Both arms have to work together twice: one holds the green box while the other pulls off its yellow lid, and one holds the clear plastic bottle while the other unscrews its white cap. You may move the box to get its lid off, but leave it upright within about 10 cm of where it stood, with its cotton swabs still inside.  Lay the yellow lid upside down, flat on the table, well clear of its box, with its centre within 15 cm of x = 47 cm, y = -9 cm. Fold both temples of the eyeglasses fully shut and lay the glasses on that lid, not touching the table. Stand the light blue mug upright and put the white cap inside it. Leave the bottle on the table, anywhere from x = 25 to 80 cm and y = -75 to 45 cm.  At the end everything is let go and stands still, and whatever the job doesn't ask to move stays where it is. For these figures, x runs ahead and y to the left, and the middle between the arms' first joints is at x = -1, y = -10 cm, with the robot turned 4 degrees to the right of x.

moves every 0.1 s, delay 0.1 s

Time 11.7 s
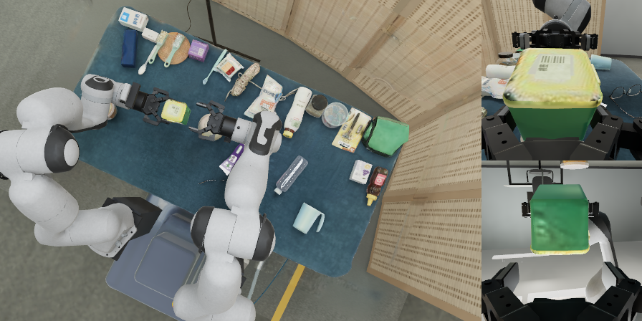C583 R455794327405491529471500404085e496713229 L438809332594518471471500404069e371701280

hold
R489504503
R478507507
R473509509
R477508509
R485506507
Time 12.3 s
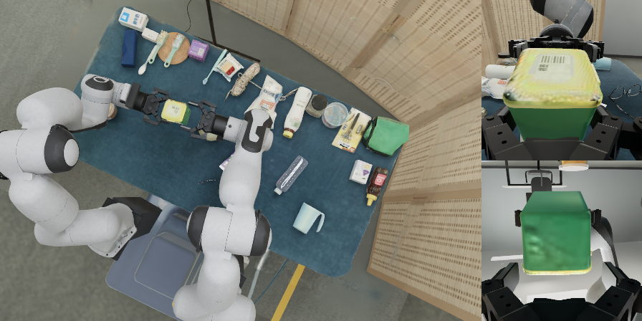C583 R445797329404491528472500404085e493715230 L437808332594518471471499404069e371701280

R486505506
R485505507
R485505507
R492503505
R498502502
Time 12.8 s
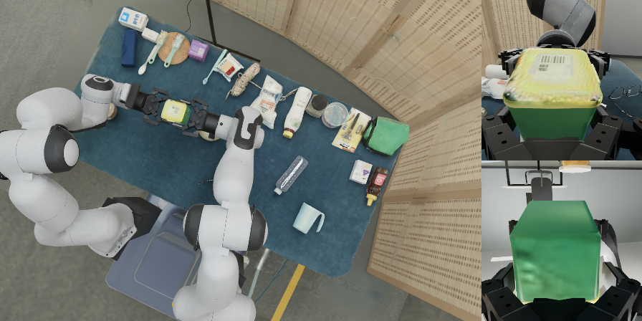C583 R438799331404491528472500404085e491716232 L438808332594517471471499404069e371701280

R502500502
hold
hold
hold
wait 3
R500500500500500500460
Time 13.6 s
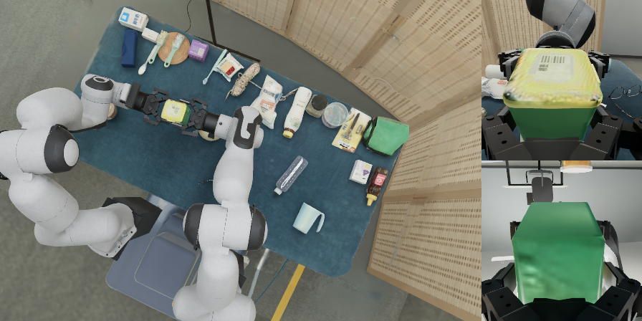C583 R439799332405491529471500404085e491717232 L438808332594517471471499404069e371701280

R499500500500500500460
R499500500500500500460
R499501500500500500460
R499501500500500500460
R498501500500500500460
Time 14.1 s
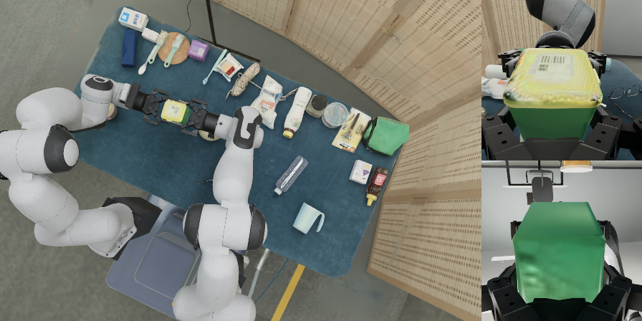C583 R439799332405491529471500404075e491717232 L437808332594517471471499404069e371701280

R498497500
R497494501
R496490501
R495488501
R495485501 L501502499
R497487500 L500502501
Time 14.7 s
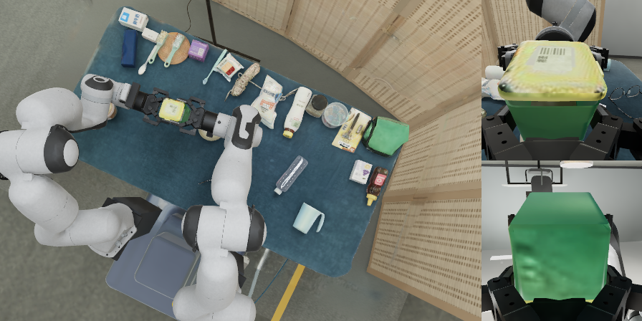C583 R436795332404491528472500404075e490715231 L438808332594517471471499404069e371701280

R499487500 L498501501
R498486500
R499491500
R500496500
hold
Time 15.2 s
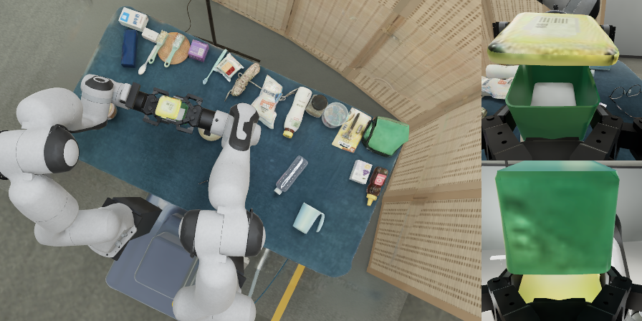C583 R436790332405491528472500404074e490712229 L438808332594518472471499404069e371701280

hold
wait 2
R513500496
R526500492499500500490
R527504486488499502490 L496504508501500502490
R518507484477499504490 L493508516502501504490
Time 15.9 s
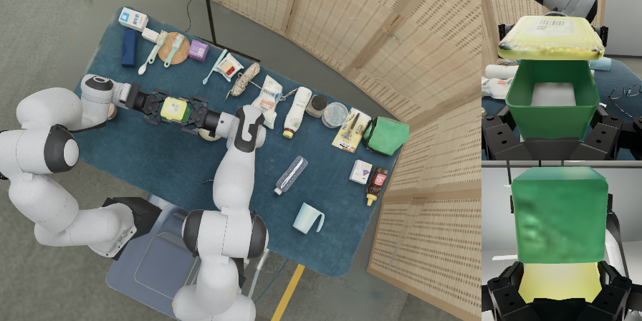C583 R444791330405492530471492405074e492711227 L437809333594518471471500404069e371702281

R504514482464499506490 L489513524502501506490
R502517481454500508490 L488514527502501506490
R501519481452501509490 L486515528502501507490
R500520481451502508490 L486512530502501507490
R498520481452503509490 L487512529502502507490
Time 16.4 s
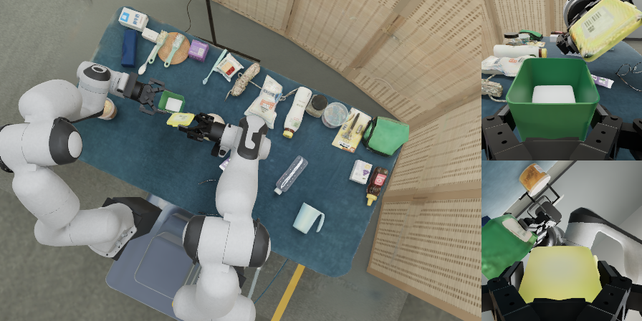C583 R446800321406503533478420444075e492707224 L430816347591531471469501405069e370707286

R497517482453504509490 L488514527502502507490
R497517483453506510490 L490516523501501506490
R498518483454507510490 L491514521501501505490
R498517483454509511490 L493515516501501503490
R498517483454510511490 L495517514501500503490
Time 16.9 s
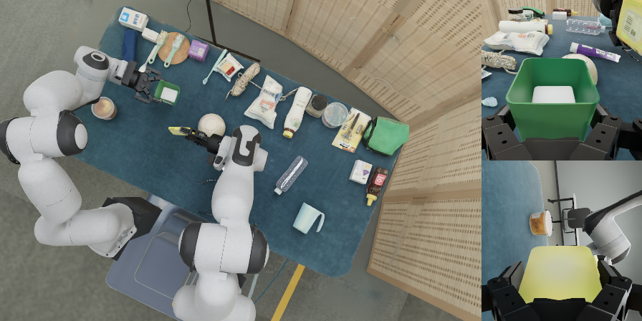C583 R445811312408516535496405532075e491703220 L424824358586540469466500406069e370714292

R498517483455511511490 L497519509
R498517483455512511490 L498519506501500502490
R498519483455514511490 L499520503
R498520484456515511490 L500521502
R497522486464513510490 L501518501
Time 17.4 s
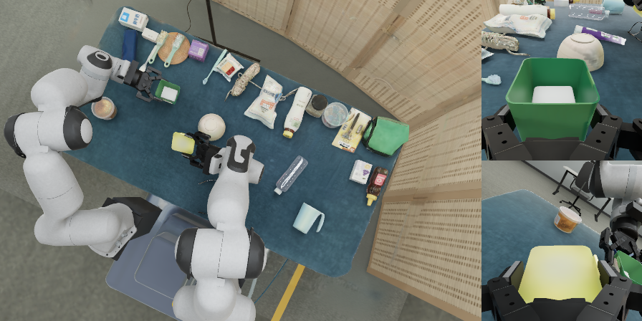C583 R444821302412529538528466590075e489702219 L423834360585542469466500406069e370720297

R498523489471511508490 L501515502
R500526493480508506490 L501511502
R499527496487505503490 L501509502
R499530500494502502490 L502507502
R500533502 L502505502
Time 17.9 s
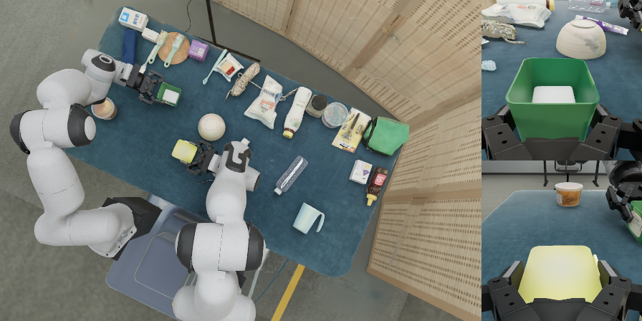C583 R443835298414535538541500591075e489706223 L422840360585542469466500406069e370725299

R500529502 L501505502
R501522501 L501507502
R500511501 L501507502
R500508502 L502506501
R500505501 L503505501
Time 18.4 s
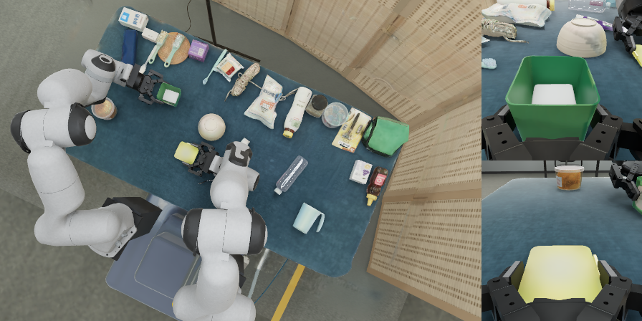C583 R443845298414534538541500591075e491713230 L422841361585542469466500406069e370726300

R500504501 L503504501
R500504501 L502504501
R500504500 L502504501
R501504500 L502504501
R500504500 L502503501
R500504500 L502503501
R500504500 L502503501
R500503500499501499514 L501503501500500501516
R500503500499501499510 L501503501500500501516
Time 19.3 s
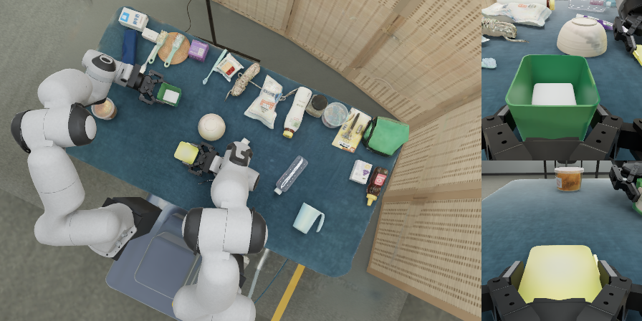C583 R443845298414533538541500591075e491714230 L422841361585542469466500406069e370726300

R500502500499500499510 L501502501500500501516
R500500501500500500506 L500500501500500500511
R501499501 L499497501
R501498500 L498497500
R500489500 L494490501
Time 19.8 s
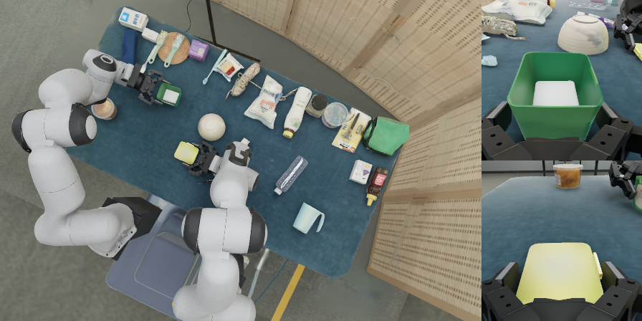C583 R443846299415535539541500591085e491712229 L422842361585542469466500406085e370725300

R500479500 L489483504
R501468499501499500500 L481474506
R501465497501499499500 L478471506
R506470493503497493500 L479470504
R510475488506495488500 L481470503
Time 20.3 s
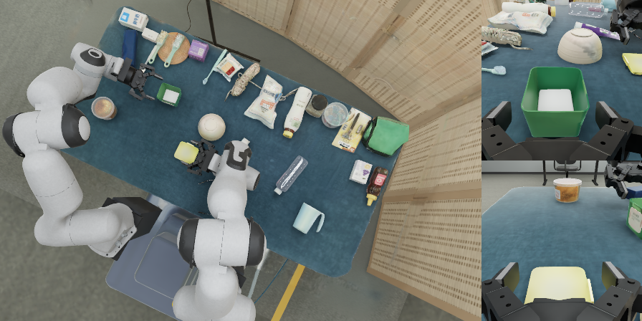C583 R444833298415537538540496592085e489704220 L414829364585542469466500406085e367720296

R516482482511491481500 L487474493
R521488478515488476500 L492477484
R526493473515483471500 L502482468500501501500
R527494472516479469500 L508484459
R529495472515477469500 L513485451501502502500
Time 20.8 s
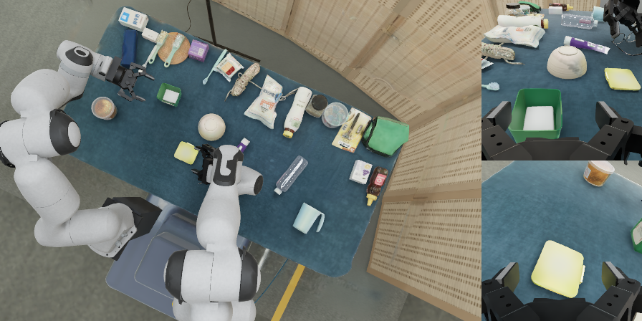C583 R456827288430565531502459591085e484691203 L412817353584542468465499407085e367708287

R528497470513475470500 L514485448
R529497470510473471500 L514484448501501501500
R529496471509471472500 L513485448501501501500
R529496472506470474500 L513485449
R528497472504470475500 L514485449502501501500
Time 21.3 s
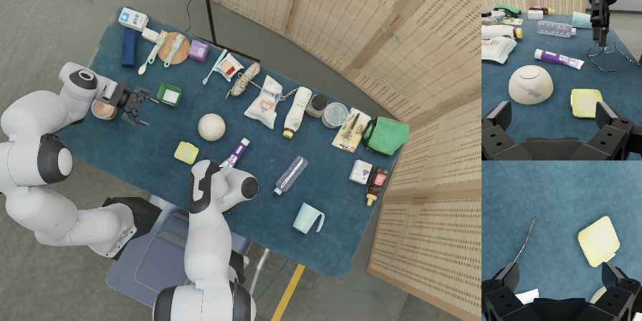C583 R472825274459590518435458563085e481685187 L419809326583544465462499408085e371693267

R526496475501472477500 L514485448
R525496475500474480500 L514484449501501501500
R525496475497473481500 L514484449501501501500
R526496476496472481500 L514484450501502502500
R522496480495477484500 L511488460
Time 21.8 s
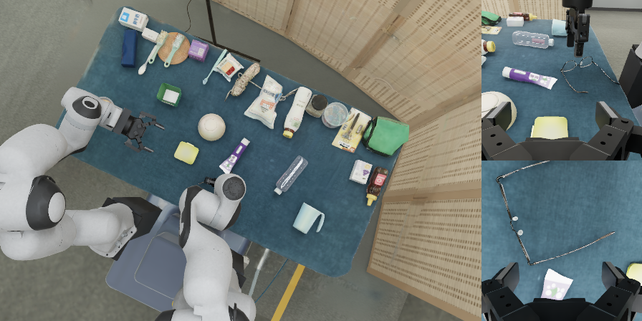C583 R485823262490599504402490516085e481682176 L427801299581546463458500409085e373684244

R517497484496483488500 L508491471
R509499491497491494500 L503497488
R503499496 L502499496
L501500502
hold
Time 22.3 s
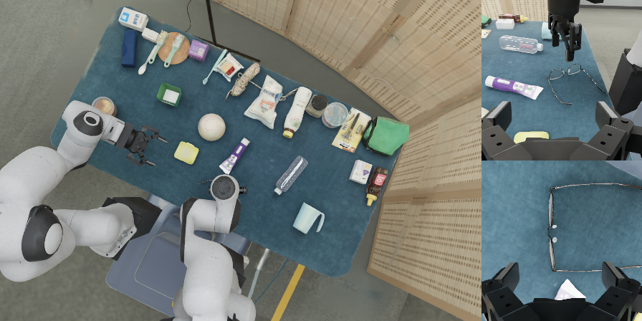C583 R489823258500600500400500501085e480682172 L429798291580547463458500409085e373682231

hold
hold
hold
hold
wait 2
R501507502500499496460 L500500501500500500460
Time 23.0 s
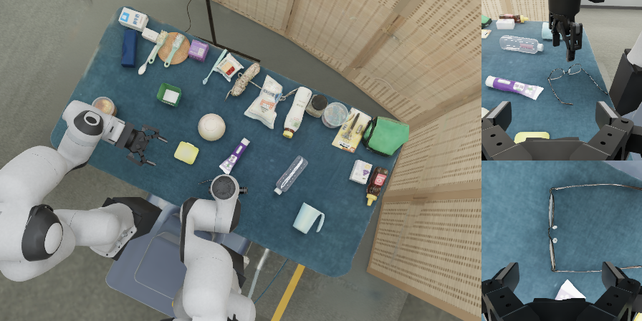C583 R489823258500600499400500501085e480682174 L429798291580547463458500409085e373682232

R502514505500498491460 L500500501500500500460
R503522507500497488460 L500500500500500500460
R504523508500497488460 L500500499500500500460
R506522506500499491461 L500500499500500500460
R505522504501499495470 L500500500500500500460
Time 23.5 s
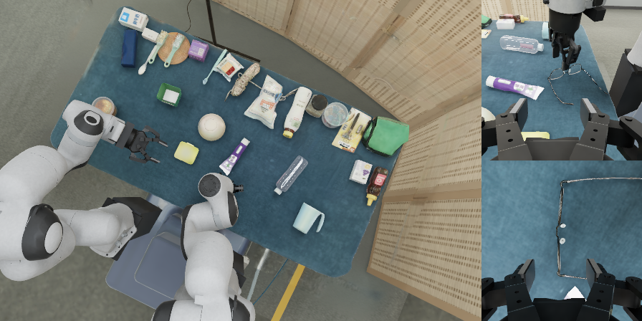C583 R491832260518598499402518496044e482684183 L429798291580547463458500409045e373682232

R503520503501499499480 L500500500500500500460
R504518502500500500489 L500500500500500500464
R502509502 L500500500500500500474
R500503502 L500500500500500500483
L500500500500500500493
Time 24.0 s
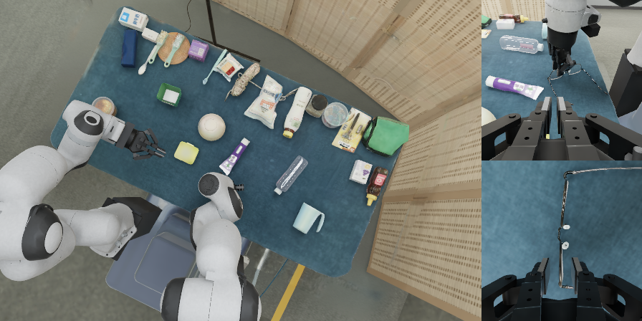C583 R492838260519598499402519496024e485686192 L429798291580547463458500409001e373682232

hold
hold
hold
hold
hold
R500501500501500500476
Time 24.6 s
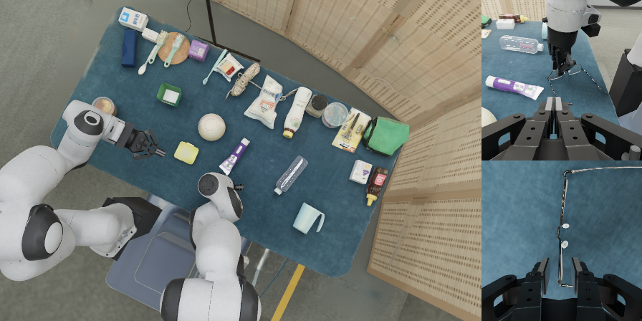C583 R492838260519598499402519496024e485686192 L429798291580547463458500409001e373682232

R500501500501500500476
R500500500500500500479
R500500500500500500489
hold
hold
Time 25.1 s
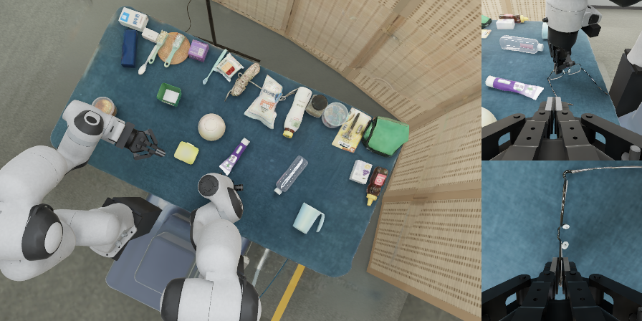C583 R492839260519598500402519496004e485686192 L429798291580547463458500409001e373682232

hold
hold
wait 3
R500491500 L504502497
R500482500 L508505495
R501476506500502502496 L512509491
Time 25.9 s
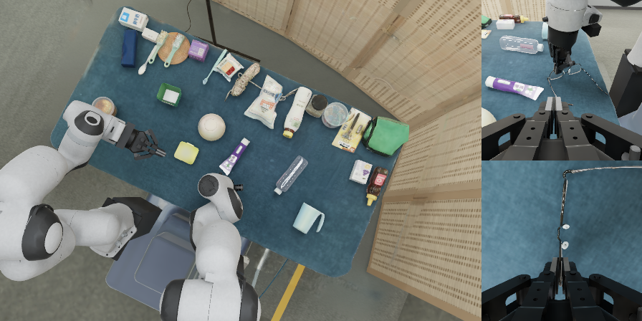C583 R492835261519598500402519496004e484686190 L431799290580547463458500409001e374682232

R501478510501504505496 L513511490
R502484524503507510496 L514512490
R503485533505510514496 L515512491
R503486542505512517496 L515511491
R502488543504512518496 L514511491
